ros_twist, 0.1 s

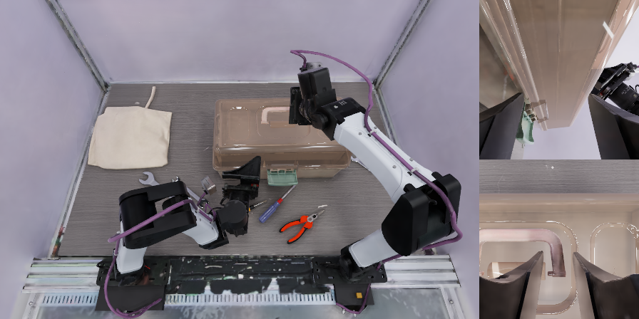R 405 -181 220, 76 1 -65, 1 -100 0, 40. L 268 -43 147, 100 -10 0, 0 0 100, 85. Camera -112 -5 864, 49 1 -87, -1 -100 -1

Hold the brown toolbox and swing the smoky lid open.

right_twist: {linear: {x: 0.000, y: 0.000, z: 0.000}, angular: {x: 0.00, y: 0.00, z: 0.00}}
right_gripper: {position: 0.040}
left_twist: {linear: {x: 0.000, y: 0.000, z: 0.000}, angular: {x: 0.00, y: 0.00, z: 0.00}}
left_gripper: {position: 0.085}
